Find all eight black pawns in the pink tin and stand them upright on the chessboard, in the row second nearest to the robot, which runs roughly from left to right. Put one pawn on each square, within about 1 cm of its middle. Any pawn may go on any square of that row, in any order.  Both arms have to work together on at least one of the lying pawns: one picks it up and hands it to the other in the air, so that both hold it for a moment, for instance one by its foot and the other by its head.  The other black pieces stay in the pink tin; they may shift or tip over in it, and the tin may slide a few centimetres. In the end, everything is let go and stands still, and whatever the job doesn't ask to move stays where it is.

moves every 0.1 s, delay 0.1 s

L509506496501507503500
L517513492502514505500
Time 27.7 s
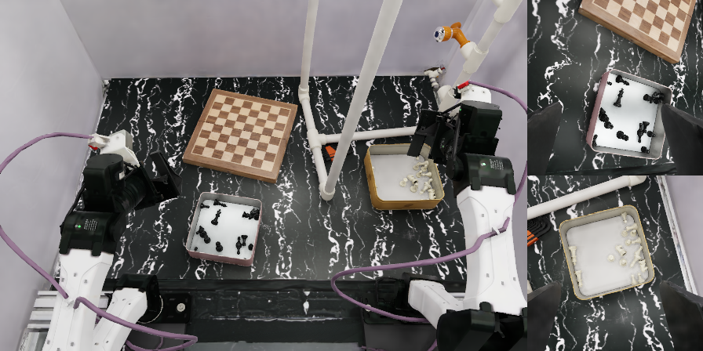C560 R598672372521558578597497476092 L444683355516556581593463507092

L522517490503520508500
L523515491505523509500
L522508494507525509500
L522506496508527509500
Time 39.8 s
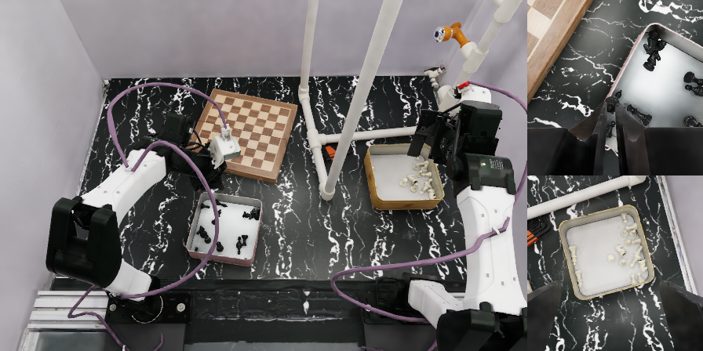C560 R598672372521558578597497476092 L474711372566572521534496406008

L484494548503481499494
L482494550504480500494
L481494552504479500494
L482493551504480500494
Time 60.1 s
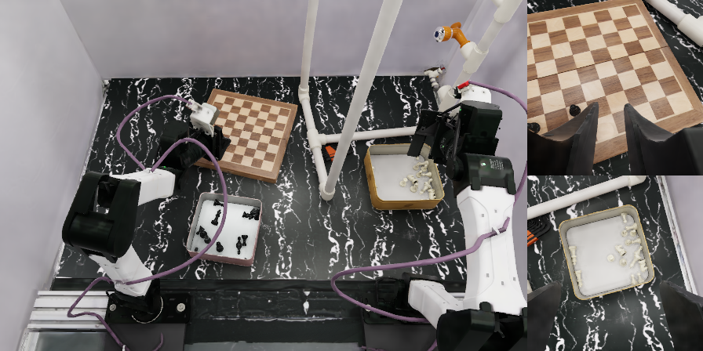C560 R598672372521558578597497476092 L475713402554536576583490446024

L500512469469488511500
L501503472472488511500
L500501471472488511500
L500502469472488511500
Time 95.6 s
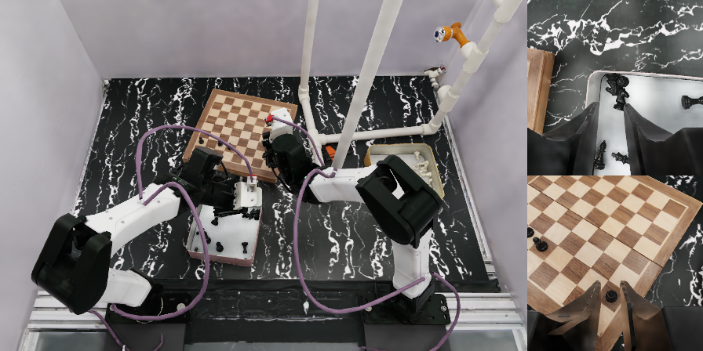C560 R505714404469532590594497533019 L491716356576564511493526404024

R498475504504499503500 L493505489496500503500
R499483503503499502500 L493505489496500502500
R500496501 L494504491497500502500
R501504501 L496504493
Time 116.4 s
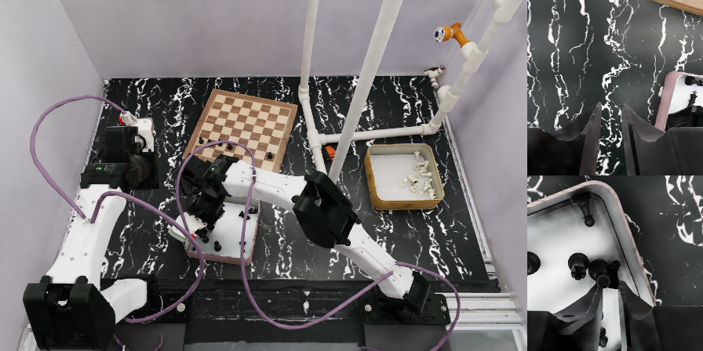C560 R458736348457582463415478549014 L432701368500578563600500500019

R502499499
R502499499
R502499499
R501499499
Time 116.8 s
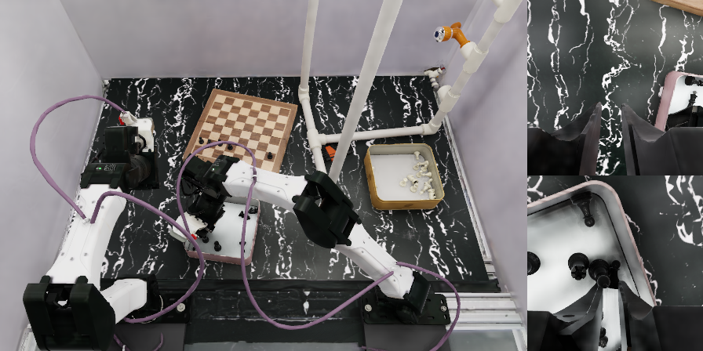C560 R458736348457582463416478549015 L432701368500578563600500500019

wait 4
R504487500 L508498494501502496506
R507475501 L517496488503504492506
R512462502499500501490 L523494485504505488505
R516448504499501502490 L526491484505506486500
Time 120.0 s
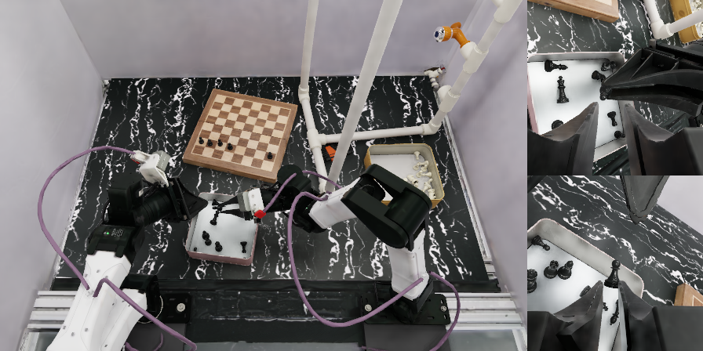C560 R474712353401508488486451586015 L465700352562543566574440469024

R498481510502504511490 L502499505
R497483509502503508490 L501497503
R497486509502503507490 L501497502
R498489508501503506490 L501498501
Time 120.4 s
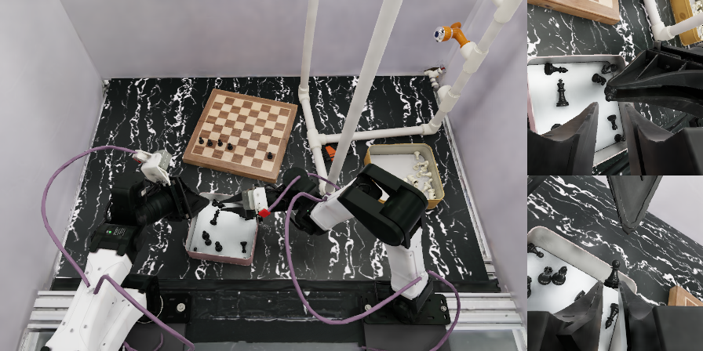C560 R474710353401503490489450586015 L465700353561543567575441470024

R498490508501503505490 L501498501
R498491507501503504490 L501498501
R498492506502502503490
R498493504502501503490
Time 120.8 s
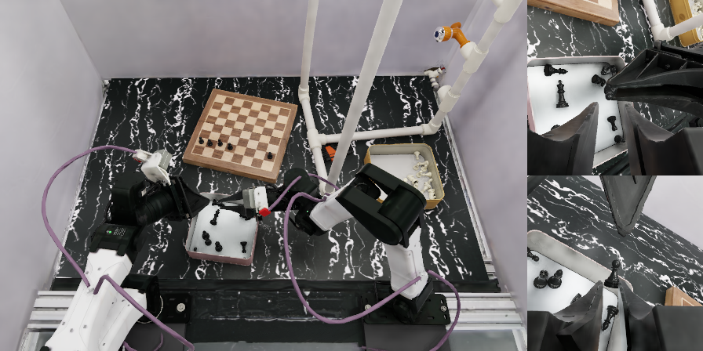C560 R474709354400500492493449586015 L465700353561542567575441470024

R499495503
R498497502
R499498501
R498498501
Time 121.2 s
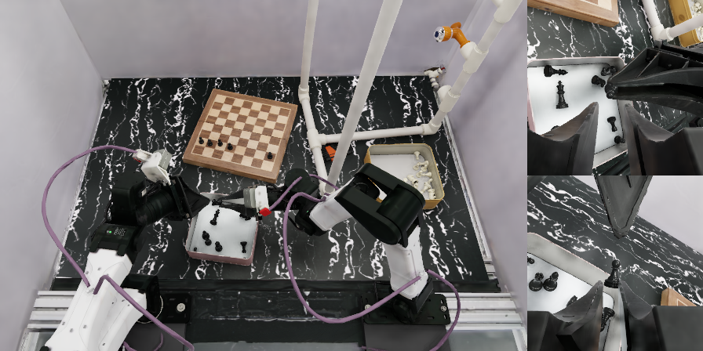C560 R474708355400499492494448585015 L465699354561542567575441470024

hold
hold
hold
hold
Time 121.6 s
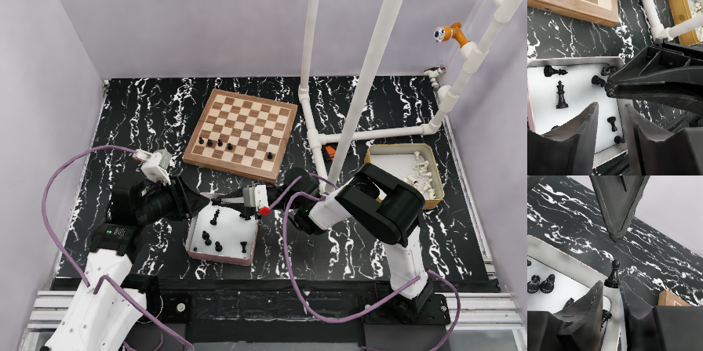C560 R473707355400498492494448585015 L465699354561542567575441470024

hold
L504505502
L507508503
L509511505
L507511506
L503507507
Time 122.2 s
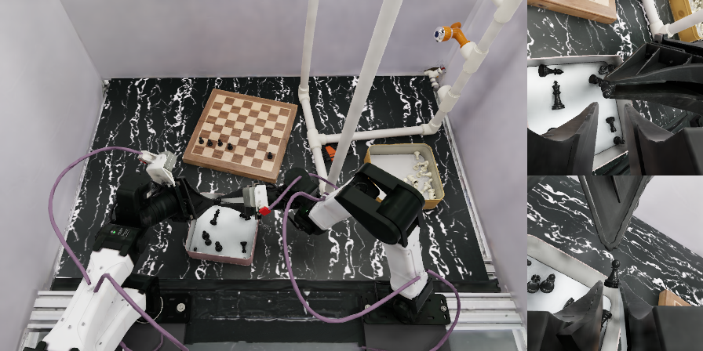C560 R473707355400498492494448585015 L468702354562542566574441469024

L502505507
L502504507
L504506506
L505508505
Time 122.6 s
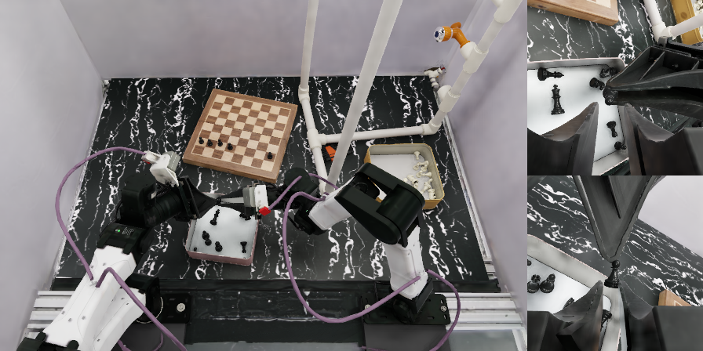C560 R473707355400498492494448585015 L469704355562542567574441469024

L503505505
L501502504
L499500504
L499500503
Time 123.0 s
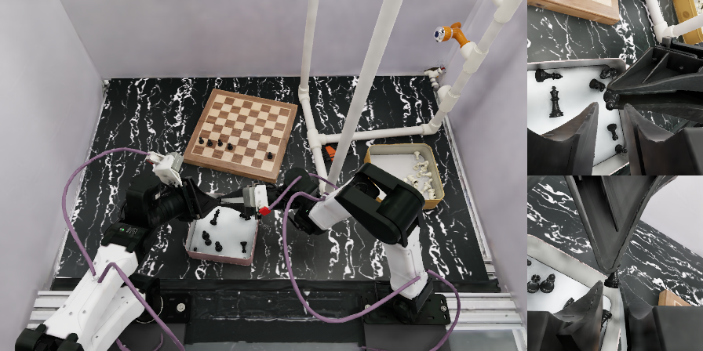C560 R473707355400498492494448585015 L470705355561542567574441469024

L499501502
hold
L499502501
hold
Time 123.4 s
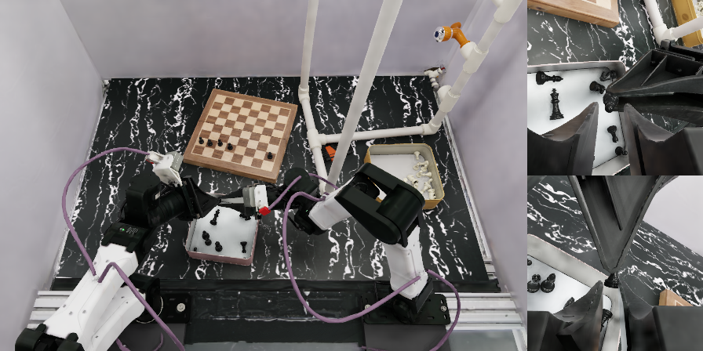C560 R473707355400499492494448585014 L470705356561542567574441469024

hold
hold
hold
hold
L500500500500500500476
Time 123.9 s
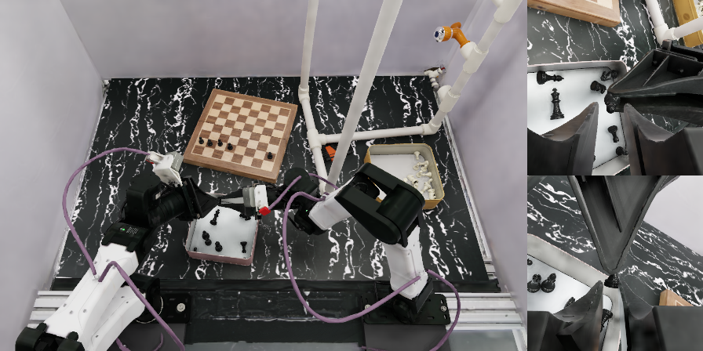C560 R473707355400499492494448585014 L470705356561542567574441469024

L500500500500500500476
L500500500500500500485
L500500500500500500494
L500500500500500500494
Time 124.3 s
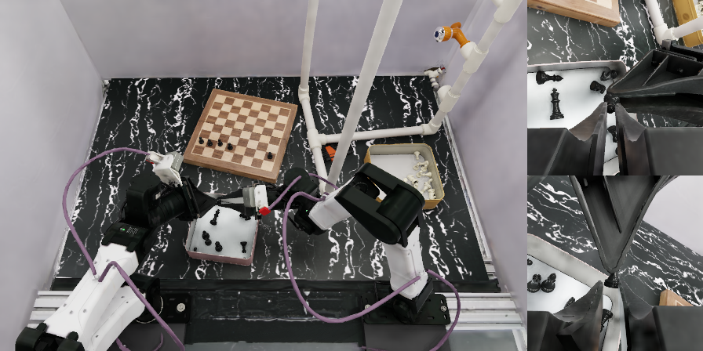C560 R473707355400499492494448585014 L470705356561542567574441469008

L500500500500500500494
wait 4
R500499500500500500514
R500500500500500500512
R500500500500500500510
hold
hold
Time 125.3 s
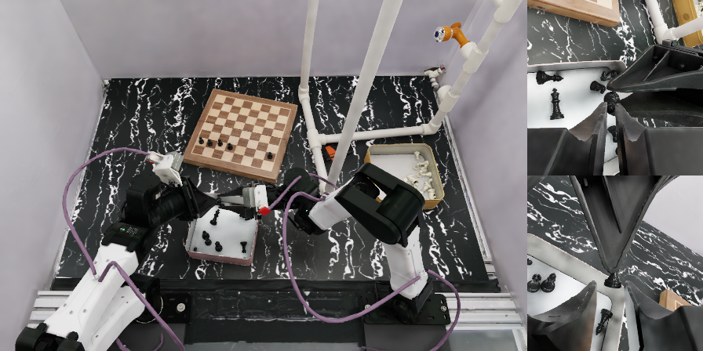C560 R473707355400499492494448585025 L470705356561542567574441469008

hold
R512495498
R524491497
R536488489496503495500 L496494502
R542483481494506492500 L492487505500500501494
R531480479495506493500 L492486505
R525487480494507492500 L499487518499502505494
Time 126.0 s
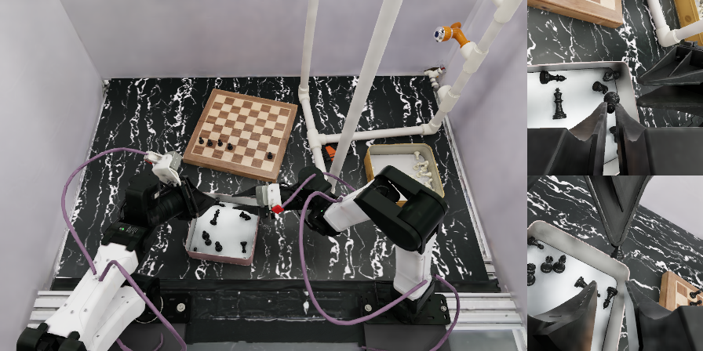C560 R484702352400503496495451587025 L468705357559543568575441472008

R522503482490509488500 L507489530498505509494
R523515480487510484500 L510493538497505512494
R522512478487511483500 L511497543497505515494
R522509479487511483500 L510497543499504517494
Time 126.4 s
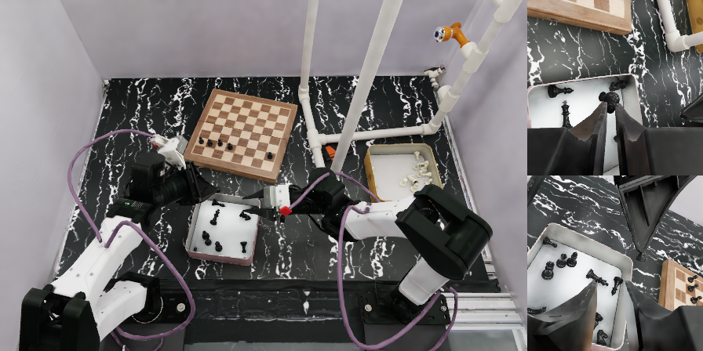C560 R489699348401511503498458591025 L471707367557554562579445474008

R521513481487511484500 L509491541502504517494
R524518481485513482500 L508495542500504519494
R525519480483514480500 L507500540497504522494
R522518482485512483500 L504500531497503519494
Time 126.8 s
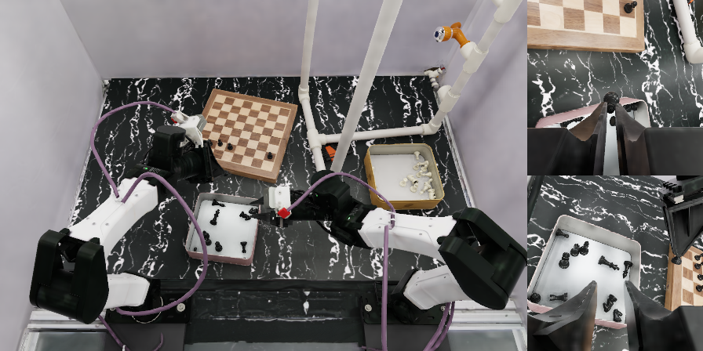C560 R494699343404524511502466594025 L475706380551563559586458471008

R522513483485513483500 L504502531496503520494
R521508485486514483500 L502503530494503522494
R516503487488512486500 L502500526495503519494
R517499486489512487500 L503503528495504519494
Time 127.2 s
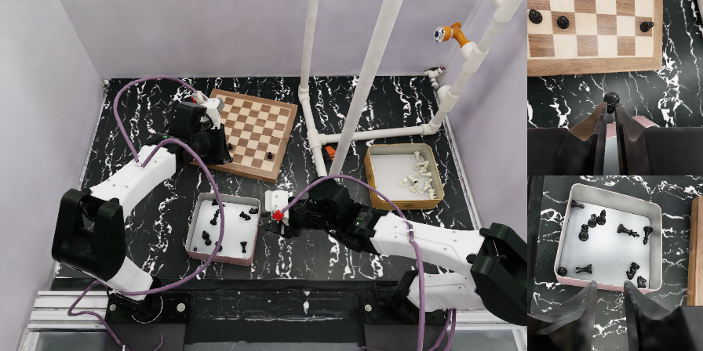C560 R499702338410541516507477597025 L479707392541572556591472470008

R519501486488513486500 L501506525493503520494
R518502486489512487500 L502503527494503519494
R519500484489512488500 L504508530494504519494
R520499484489512488500 L502514526493504519494
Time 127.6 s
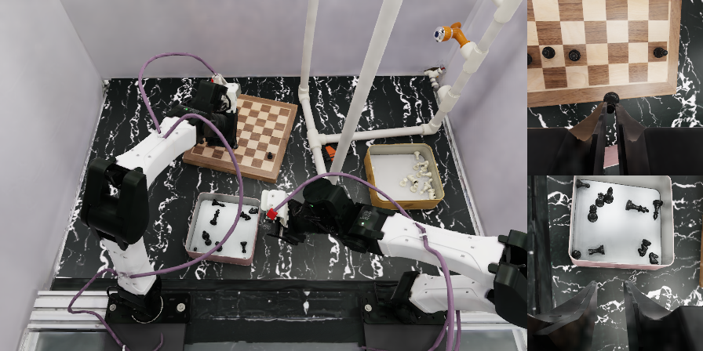C560 R504702335418553520514484598025 L482709402530580552594485469008

R521499483489512488500 L502515529493504519494
R523497481489512488500 L501522522494503516494
R524497481490512488500 L498525510495503513494
R523497481491512489500 L495524501495502510494
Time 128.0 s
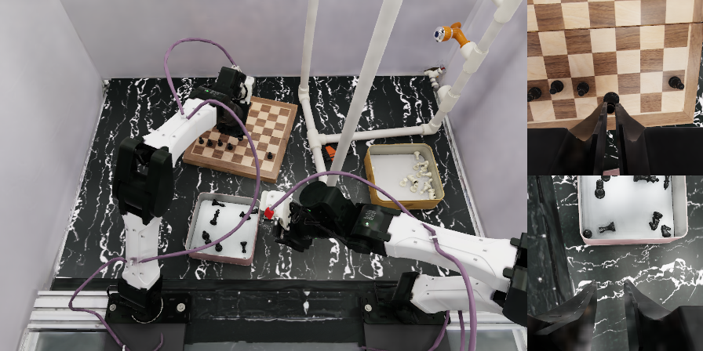C560 R509702330426564521521492597025 L484717412520586547594496467008

R520497484492510491500 L496516501497502507494
R518498486493509492500 L497511502499502505494
R517497488494508494500 L499507502500502503494
R514496489496507495500 L500503502
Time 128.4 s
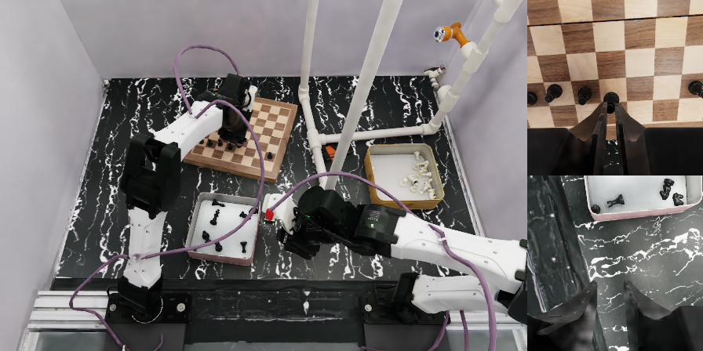C560 R514702326435573521527497596025 L483723412516588544594499467008

R512494490497506497500 L500504501
R510493491497506498500 L499507500
R509493491497506498500 L498510498499501503494
R508493491498505498500 L498511498499501503494
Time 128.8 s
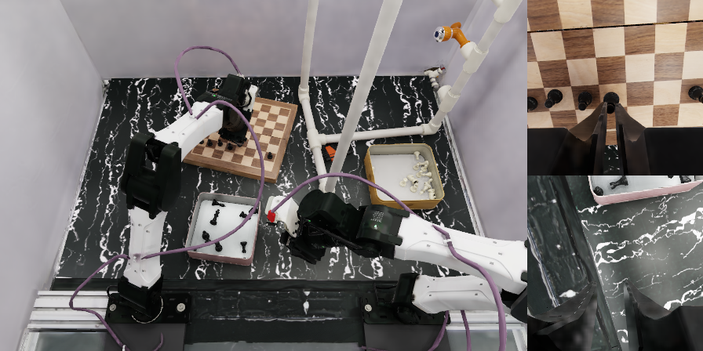C560 R517702324439576521531499595025 L484724413517587546594499467008

R506493493499504499500 L498510498499501503494
R505494495499503500500 L499508497499502502494
R503494497500503501500 L499505497
R501493498500503502500 L499503497
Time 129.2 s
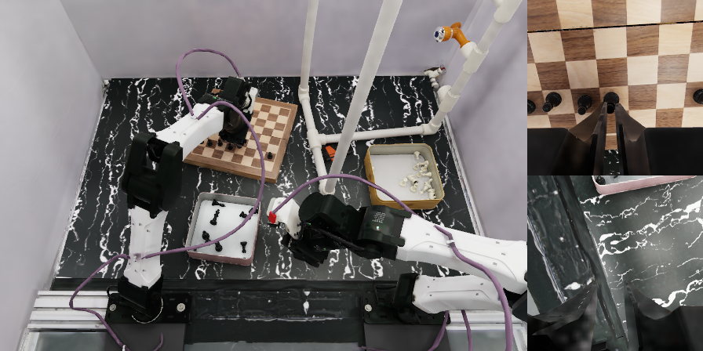C560 R518702322442579520533500595025 L483726413516587546594499467008

R500493499501502502500 L499502497
R499493499501502502500 L499502497
R499493499 L499502497
R499495499 L499502497
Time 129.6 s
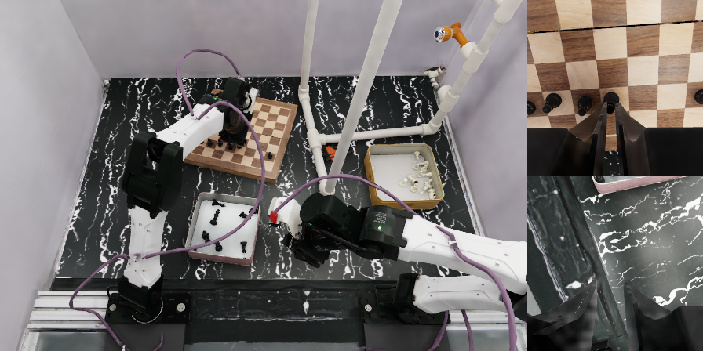C560 R518701322441578522534500594025 L483726413516587546594500466008

L499502497
L499501497
L499502497
L499501497
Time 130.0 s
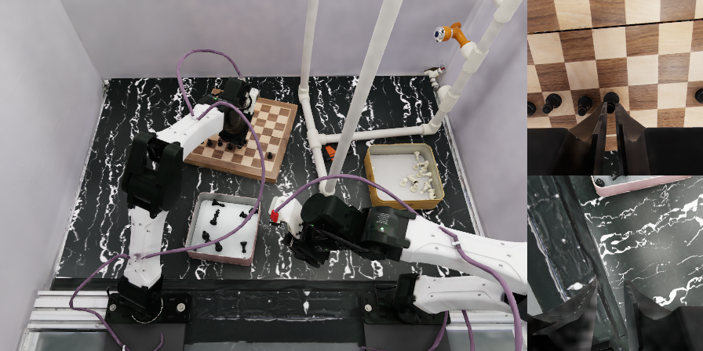C560 R518700322441577522535500594025 L483726413516587546594501465008

L499501498
L499501498
hold
hold
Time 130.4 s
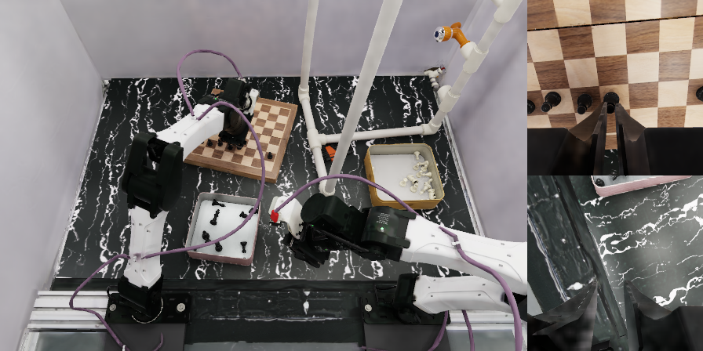C560 R518700322441577522535500594025 L483726412516588545594501465008

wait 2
L500500500500499500515
L500500500500499500515
L500500500500499500513
hold
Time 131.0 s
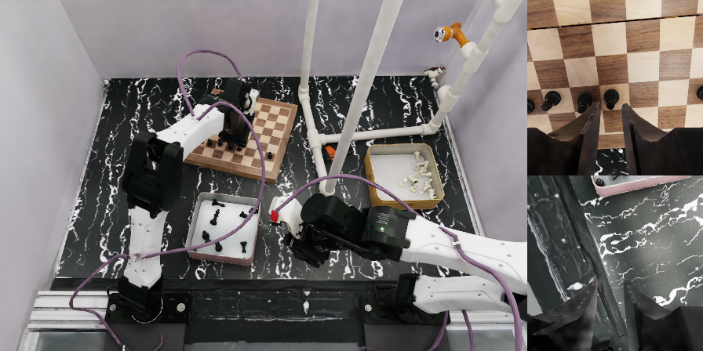C560 R518700322441577522535500594025 L483726412516588545594501465021

hold
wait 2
L500486500
L500472500
L496460485499499501500
